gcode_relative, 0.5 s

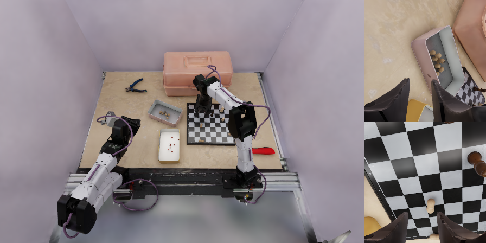R 361 -109 82, 8 0 -100, -20 -98 -2, 35. L 280 247 138, 87 5 -48, 42 -56 71, 28. Camera -161 12 962, 48 -1 -88, -1 -100 1

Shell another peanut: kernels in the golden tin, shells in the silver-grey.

T1 G91 G1 X0.0 Y-2.9 Z-13.1 A-0.3 B0.4 C-0.4 S35.6
T2 G91 G1 X0.0 Y0.0 Z0.0 A0.0 B0.0 C0.0 S28.3
